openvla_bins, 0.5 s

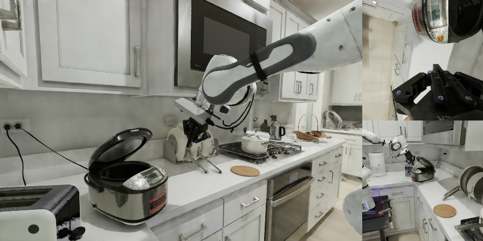R 33 95 691, -32 87 38, -66 -49 57, 0. Camera 431, 1 -100 -8

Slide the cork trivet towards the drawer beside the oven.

168 137 155 131 136 133 0
